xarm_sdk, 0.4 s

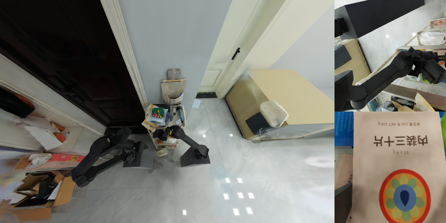R 270 63 29, 54 16 -83, 12 -99 -12, 82. L 36 158 453, 8 -61 -79, 29 77 -57, 86. Camera -107 -1 1094, 53 -2 -85, -4 -100 0
right.set_servo_cartesian([269.8, 62.7, 29.1, -172.1, -33.5, 2.4])
right.set_gripper_position(813)
left.set_servo_cartesian([35.8, 158.2, 453.1, -144.4, 13.7, 169.1])
left.set_gripper_position(847)

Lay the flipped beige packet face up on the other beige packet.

right.set_servo_cartesian([268.3, 63.0, 26.2, -172.1, -33.6, 2.6])
right.set_gripper_position(766)
left.set_servo_cartesian([35.8, 158.2, 453.3, -144.4, 13.6, 169.2])
left.set_gripper_position(849)
